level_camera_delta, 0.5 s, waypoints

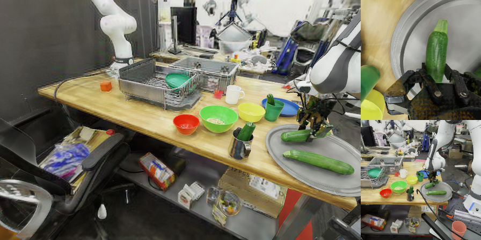R 490 411 532, 2 100 -2, 10 -2 -100, 42. Camera 444, 1 55 84, 100 -2 0

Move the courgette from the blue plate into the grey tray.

R497509500502498503459
